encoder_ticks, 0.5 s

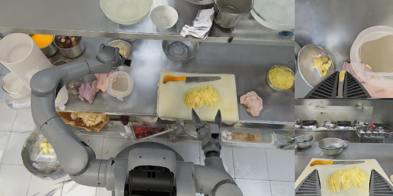R joints -127 4 9 -164 5 -17 7, 343 -261 212, 94 0 -35, 0 -100 1, 119. L joints -48 46 116 -102 -12 45 -47, 632 231 119, 36 7 -93, -92 17 -34, 13. Camera -47 6 1294, 38 2 -93, 6 -100 0
601,2095,2149,187,2100,1853,2126,119,1507,2573,3363,892,1910,2563,1509,13

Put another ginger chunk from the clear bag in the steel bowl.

601,2095,2149,187,2100,1853,2126,119,1709,2513,3209,1098,1916,2516,1729,9
